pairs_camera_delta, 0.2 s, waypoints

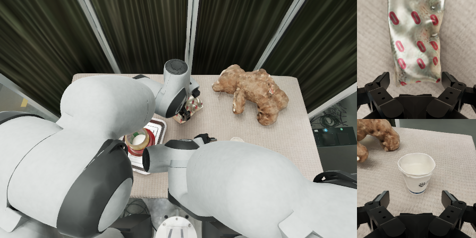R 159 129 758, 78 3 63, 26 89 -37, 85. L -3 -33 871, 1 38 92, 63 72 -30, 85. Camera 837, -1 -39 -92

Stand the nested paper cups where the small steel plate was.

R: position x=-4 y=-1 z=-8 rotation rx=-0.4 ry=+1.6 rz=+0.3 grip=+1 | L: position x=-2 y=-13 z=-43 rotation rx=-0.4 ry=+0.0 rz=-0.2
